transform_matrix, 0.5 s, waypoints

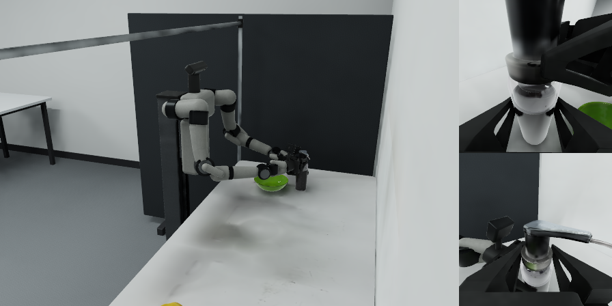R 560 124 163, 47 88 2, 88 -47 1, 52. L 564 126 92, 61 -79 -11, -79 -61 0, 58. Base. Camera 889 -1790 898, -33 88 -34, 94 35 0
right matrix: -0.018 0.881 0.472 0.560 -0.016 -0.473 0.881 0.124 1.000 0.008 0.022 0.163; gripper: 0.052
left matrix: 0.066 -0.790 0.609 0.564 -0.083 -0.613 -0.786 0.126 0.994 0.001 -0.106 0.092; gripper: 0.058
base: 0.000 0.000 0.000

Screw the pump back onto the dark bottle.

right matrix: -0.018 0.785 0.620 0.556 -0.008 -0.620 0.785 0.123 1.000 0.010 0.017 0.163; gripper: 0.011
left matrix: 0.075 -0.706 0.704 0.564 -0.068 -0.708 -0.702 0.124 0.995 0.004 -0.101 0.094; gripper: 0.017
